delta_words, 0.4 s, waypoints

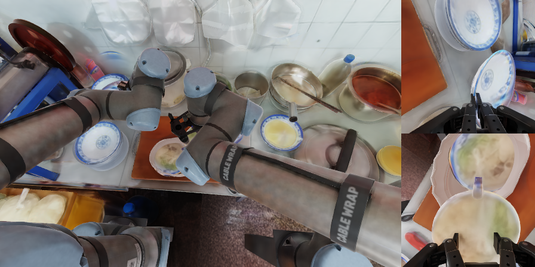R -14 624 293, 0 100 -1, -51 1 86, 54. L -285 558 428, -53 81 25, -75 -59 30, 5. Camera 744, -3 89 45, 100 4 0

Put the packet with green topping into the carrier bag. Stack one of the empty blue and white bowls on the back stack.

R left 46 down 4 near 42 cw 6 close 41 L left 75 away 28 tipaway 1 cw 29 close 5
